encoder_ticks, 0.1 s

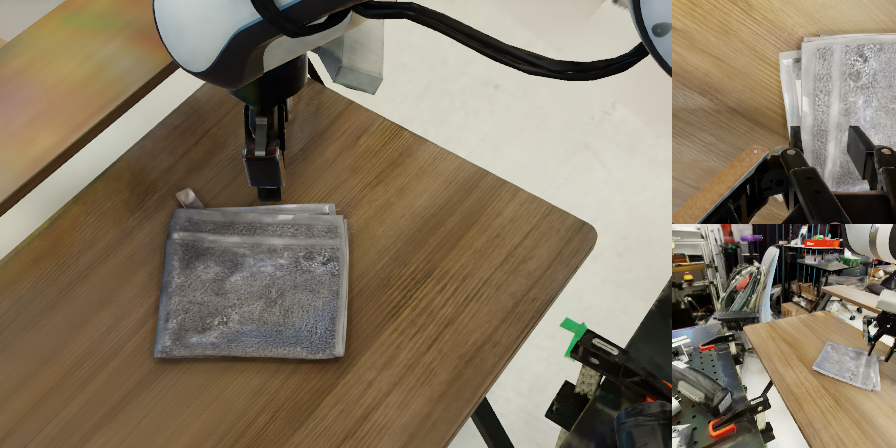R joints -8 53 -1 -83 6 131 -48, 688 -95 72, -6 7 -100, -59 80 9, 39. Camera 236 379 831, 38 -48 -79, -78 -62 0
1953,2646,2040,1101,2112,3543,1501,39

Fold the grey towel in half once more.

1944,2656,2050,1121,2119,3530,1489,38
